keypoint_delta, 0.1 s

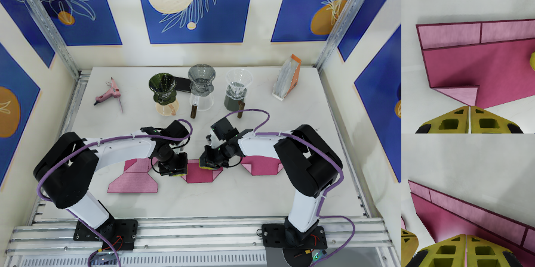R 1 837 362, -62 79 -6, 79 62 1, 0. L -72 820 326, 32 94 -7, 95 -32 4, 0. Camera 851, -1 86 52, 100 1 0

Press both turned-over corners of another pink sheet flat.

R503507498495496508495497508 L502522497503500517503500517
